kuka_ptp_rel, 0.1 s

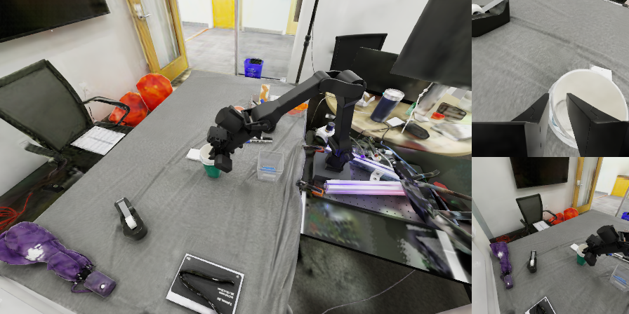R joints 25 109 74 -11 10 1, 470 191 162, 69 14 -71, 31 -94 11, 17. Camera 243 611 667, 20 -64 -74, -95 -30 0

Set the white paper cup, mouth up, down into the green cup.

PTP_REL {A1 -0.03, A2 -0.78, A3 0.21, A4 -1.06, A5 -0.01, A6 -0.02}
GRIP(49.6)
